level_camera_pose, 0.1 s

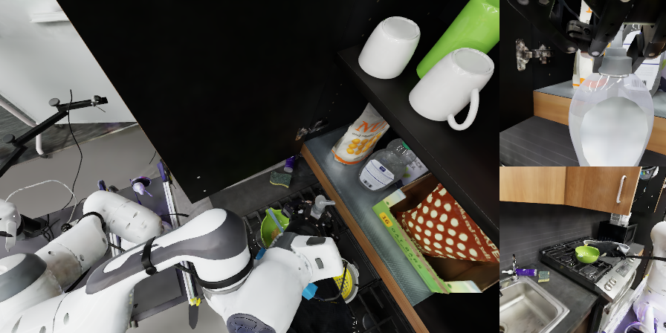R 170 578 187, 50 53 69, 81 -1 -58, 30. Camera 1357, 0 89 45, 100 0 0
R543644297550553569581499442030

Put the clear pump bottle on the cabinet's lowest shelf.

R557631297554556563576500435000
